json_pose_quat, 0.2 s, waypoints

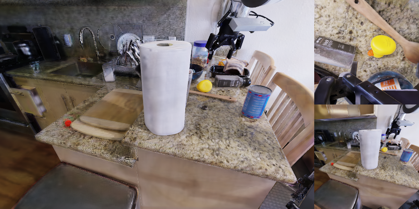R 647 17 175, 20 -3 -98, 35 93 4, 85. Camera 236 612 365, 71 -46 -53, -55 -83 -2
{"arm": {"position": [0.647, 0.017, 0.175], "rotation": [0.100, 0.181, 0.978, 0.004], "gripper": 0.085}}

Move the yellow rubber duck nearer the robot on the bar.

{"arm": {"position": [0.666, 0.016, 0.145], "rotation": [0.093, 0.314, 0.945, -0.007]}}
